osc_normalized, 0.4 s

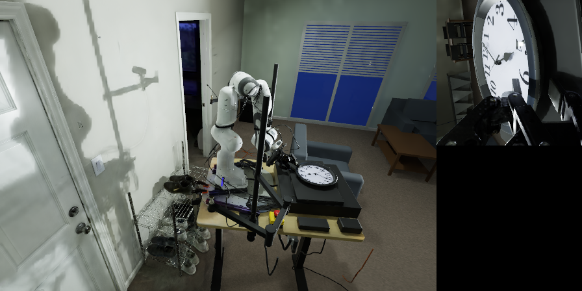R -461 -59 158, -85 28 -45, 43 -14 -89, 37. Camera -85 1192 1012, 9 -86 -50, -99 -11 1

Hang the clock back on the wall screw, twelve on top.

[-0.055, 0.020, -0.003, 0.000, 0.000, 0.000, 0.18]
